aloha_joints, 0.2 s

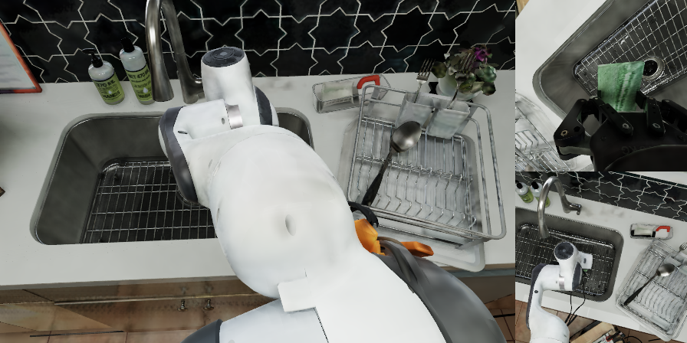R joints 8 7 -41 -120 3 124 48, 302 462 305, 1 -5 -100, -12 99 -5, 66. Camera 2 143 993, 40 36 -84, 67 -75 0
[0.138, 0.122, -0.722, -2.094, 0.048, 2.159, 0.833, 0.75]

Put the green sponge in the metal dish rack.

[0.122, -0.036, -0.781, -2.083, -0.089, 2.007, 1.011, 0.29]
